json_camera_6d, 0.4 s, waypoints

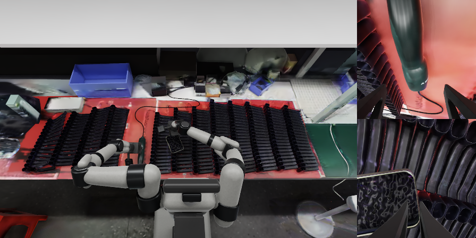R -49 98 1300, -27 47 84, -25 -87 41, 13. L -275 193 1261, 20 20 96, -98 2 20, 67. Camera 1289, 1 -50 -86
{"right": {"position": [-0.049, 0.098, 1.300], "rotation": [-0.929, 0.096, -0.357, -0.250, -0.875, 0.415], "gripper": 0.013}, "left": {"position": [-0.275, 0.193, 1.261], "rotation": [-0.025, 0.979, -0.204, -0.979, 0.018, 0.205], "gripper": 0.067}}

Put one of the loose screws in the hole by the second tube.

{"right": {"position": [-0.030, 0.122, 1.298], "rotation": [-0.797, -0.259, -0.546, -0.013, -0.896, 0.443], "gripper": 0.015}, "left": {"position": [-0.276, 0.193, 1.261], "rotation": [-0.025, 0.979, -0.203, -0.979, 0.017, 0.204], "gripper": 0.068}}
